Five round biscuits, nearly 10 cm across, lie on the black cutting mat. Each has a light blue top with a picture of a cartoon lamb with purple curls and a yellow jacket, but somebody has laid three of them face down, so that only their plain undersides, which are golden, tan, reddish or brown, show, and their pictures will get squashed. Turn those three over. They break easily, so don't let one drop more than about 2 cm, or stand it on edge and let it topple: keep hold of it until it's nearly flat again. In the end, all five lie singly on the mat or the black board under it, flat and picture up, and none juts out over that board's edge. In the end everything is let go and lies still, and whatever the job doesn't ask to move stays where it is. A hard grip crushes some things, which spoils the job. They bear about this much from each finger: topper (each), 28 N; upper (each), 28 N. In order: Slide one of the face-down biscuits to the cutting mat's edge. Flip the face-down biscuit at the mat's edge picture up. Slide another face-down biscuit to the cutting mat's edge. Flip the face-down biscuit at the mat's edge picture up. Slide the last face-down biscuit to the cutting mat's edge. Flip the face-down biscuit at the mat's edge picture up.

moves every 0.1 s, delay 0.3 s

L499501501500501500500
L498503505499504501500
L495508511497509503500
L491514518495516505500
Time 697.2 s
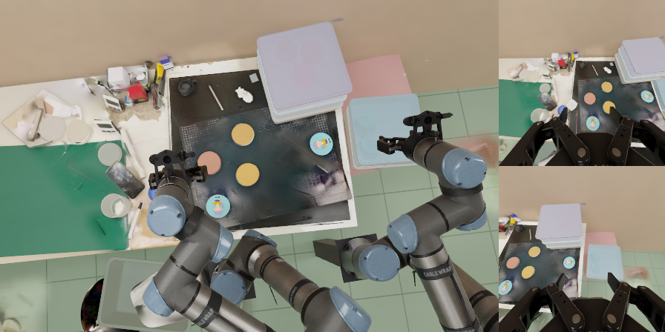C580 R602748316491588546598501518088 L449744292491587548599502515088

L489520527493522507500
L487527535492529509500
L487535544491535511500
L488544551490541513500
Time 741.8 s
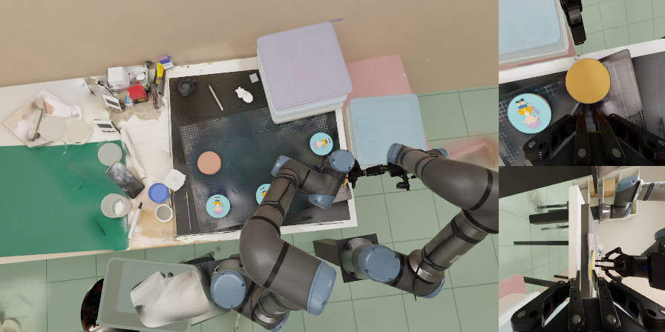C580 R605852303405526483474404496028 L571851302500600500492500400017

L508501498
L507501498500498500500
L507501499
L506501499
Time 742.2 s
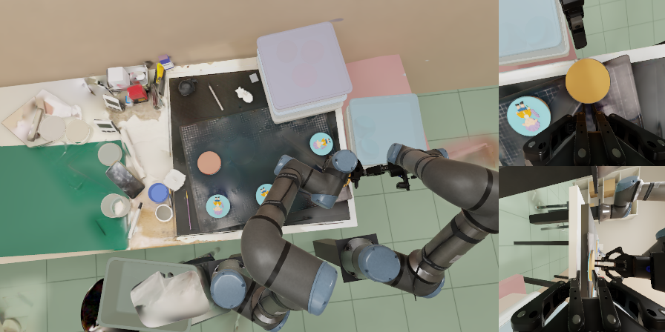C580 R605852303405526483474404496028 L573851301500600500494500400017

L505501499500498500500
L505502498
L504502499
L504502499
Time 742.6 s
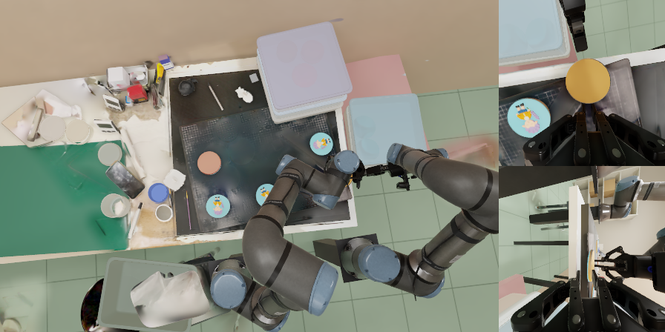C580 R605852303405526483474404496028 L574850301500600500495500400017

L504501499
L505501499500499500500
L505501499
L505501499499498500500
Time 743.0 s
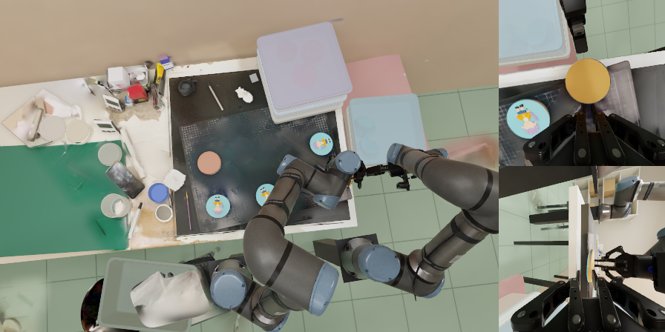C580 R605852303405526483474404496028 L575851301500600500496500400017

L504501499
L504501499
L504501499
L503501499
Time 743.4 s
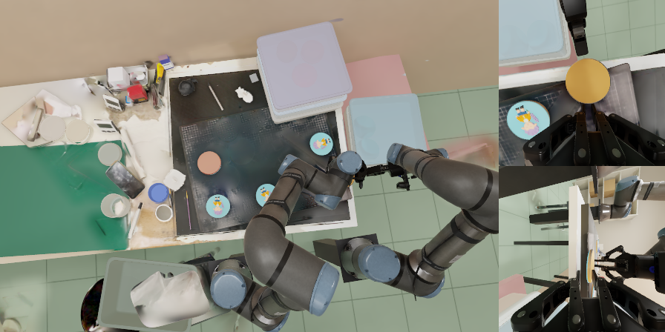C580 R605852303405526483474404496028 L576851301500600500497500400017

L502501499
L502501499
L501501499
hold
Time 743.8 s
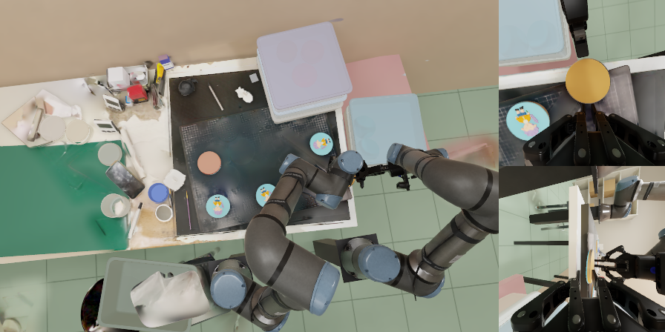C580 R605852303405526483474404496028 L577851300500600500498500400017

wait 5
R495500499 L500500499501497500534
R490500498 L501500497501494500534
R484500497 L501500496501491500534
R480499497 L501500495500490500534
R479499497 L501500495500489500523
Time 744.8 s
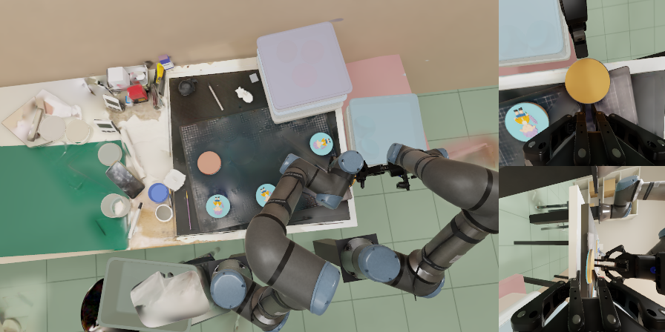C580 R604852303405526483474404496028 L578851300500600500499500400017

R478499497 L501501495500489500509
R482500497 L501501495500489500500
R485500497 L501501495500489500500
R490495498 L501501496501491500500
